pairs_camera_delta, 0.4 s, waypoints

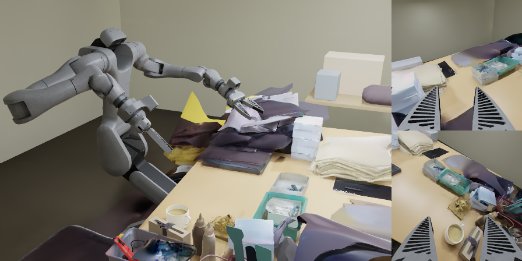R -101 72 1590, 70 71 3, 3 1 -100, 119. L 292 -81 2082, 64 59 -50, -76 35 -55, 80. Camera 892, 0 -94 -34

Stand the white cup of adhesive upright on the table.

L: position x=-138 y=+71 z=-110 rotation rx=-3.9 ry=+12.3 rz=+8.3 grip=+2
